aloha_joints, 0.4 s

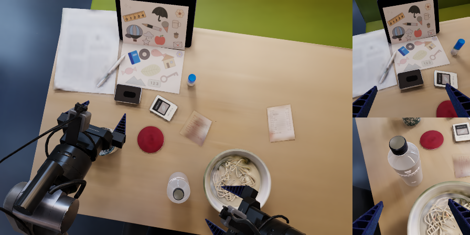R joints -2 -47 1 -139 -78 83 -117, 239 -119 190, 12 67 -73, 94 -32 -13, 94. L joints -7 8 7 -137 15 84 93, 436 217 216, 79 -13 -60, -16 -99 0, 103. Camera 407 16 904, 6 2 -100, 18 -98 -1
[-0.130, 0.144, 0.121, -2.389, 0.259, 1.461, 1.628, 1.00, -0.029, -0.824, 0.010, -2.432, -1.362, 1.455, -2.036, 0.91]

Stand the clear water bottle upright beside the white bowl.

[-0.130, 0.144, 0.121, -2.389, 0.259, 1.461, 1.628, 1.00, -0.090, -0.797, 0.107, -2.463, -1.319, 1.428, -2.187, 1.00]
